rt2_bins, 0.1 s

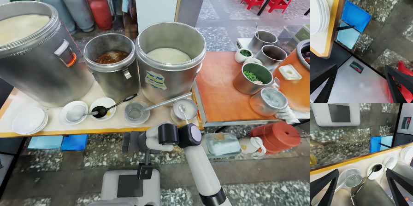R 294 -109 291, 0 44 -90, 0 90 44, 89. L 230 540 159, 32 18 -93, -81 -46 -37, 89. Base. Camera 197 -168 807, 49 -4 -87, -3 -100 2

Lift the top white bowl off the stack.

0 128 128 128 128 128 128 2 128 128 128 128 128 128 2 132 127 128
